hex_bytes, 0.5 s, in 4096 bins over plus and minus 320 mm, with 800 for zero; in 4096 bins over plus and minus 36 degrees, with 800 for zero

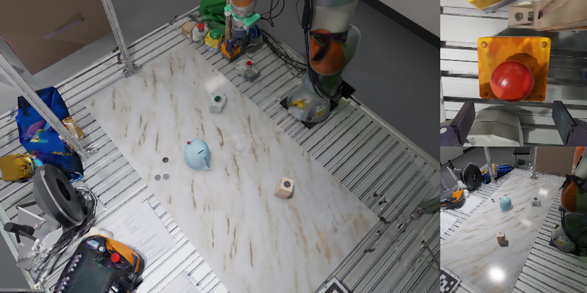R 105 1061 1063, -2 100 2, 70 0 71, 87. Camera 1121, 2 89 45, 100 -2 0

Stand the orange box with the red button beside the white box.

8157FB81A7F6823800000
